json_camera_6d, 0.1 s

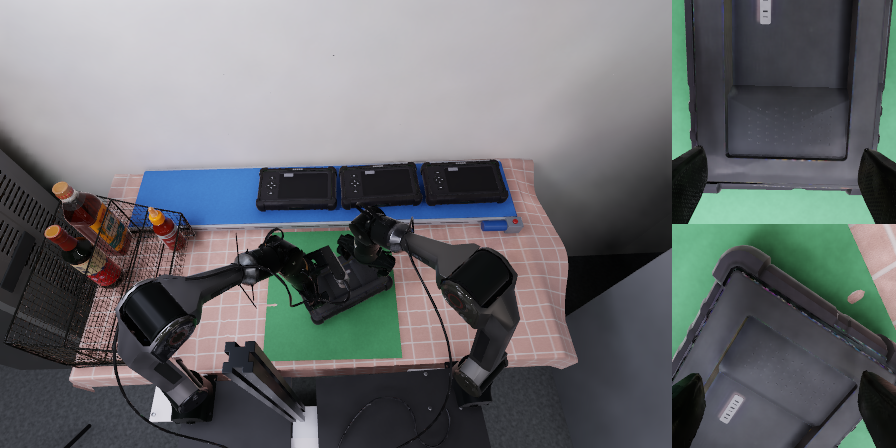R 71 97 982, 1 46 89, 87 43 -23, 83. L -55 152 947, 21 42 88, 46 76 -47, 83. Camera 965, -2 -51 -86
{"right": {"position": [0.071, 0.097, 0.982], "rotation": [0.492, -0.776, 0.394, 0.870, 0.433, -0.234], "gripper": 0.083}, "left": {"position": [-0.055, 0.152, 0.947], "rotation": [0.866, -0.499, 0.038, 0.456, 0.756, -0.470], "gripper": 0.083}}

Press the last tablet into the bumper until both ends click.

{"right": {"position": [0.067, 0.097, 0.978], "rotation": [0.606, -0.728, 0.319, 0.792, 0.517, -0.324], "gripper": 0.084}, "left": {"position": [-0.055, 0.151, 0.948], "rotation": [0.867, -0.497, 0.036, 0.457, 0.763, -0.456], "gripper": 0.084}}
